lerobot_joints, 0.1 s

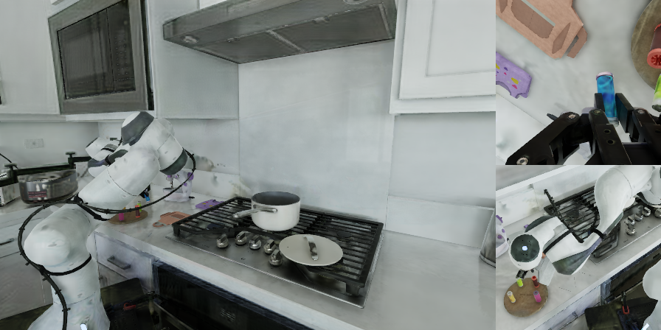R joints -20 51 103 -132 -89 98 61, 487 -290 114, 12 -59 -80, 57 70 -43, 15. Camera -811 -56 465, 82 -54 -17, -55 -84 -1
{"j1.pos": -20.2, "j2.pos": 50.7, "j3.pos": 103.3, "j4.pos": -132.2, "j5.pos": -88.9, "j6.pos": 98.3, "j7.pos": 60.8, "grip.pos": 18}

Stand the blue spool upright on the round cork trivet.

{"j1.pos": -17.7, "j2.pos": 49.6, "j3.pos": 105.6, "j4.pos": -132.7, "j5.pos": -87.6, "j6.pos": 97.7, "j7.pos": 70.3, "grip.pos": 0}
